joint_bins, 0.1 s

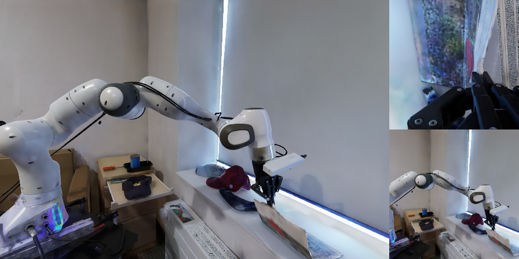R joints -58 55 -9 -63 9 131 -117, 744 377 140, 23 11 -97, -64 -73 -23, 9. Camera 771 -298 476, -45 88 -12, 89 46 2

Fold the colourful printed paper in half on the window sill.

126 132 131 131 130 138 126 1
